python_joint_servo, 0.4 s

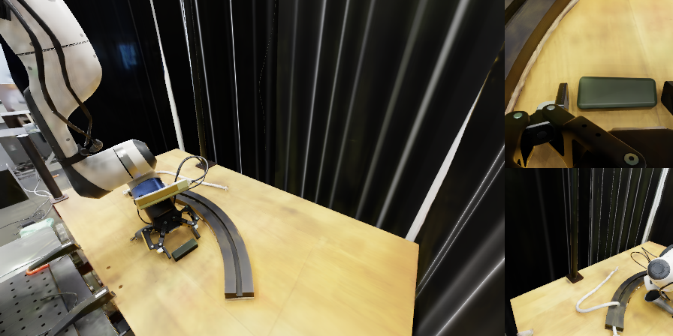R joints 5 32 1 -136 -72 127 -15, 411 -105 14, -4 -77 -64, -100 4 0, 88. Camera 243 -503 480, 67 57 -49, 64 -77 -3
arm.servo_j([0.093, 0.560, 0.022, -2.377, -1.256, 2.214, -0.269])
arm.gripper.move(0.088)

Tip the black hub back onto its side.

arm.servo_j([0.093, 0.554, 0.023, -2.386, -1.256, 2.215, -0.270])
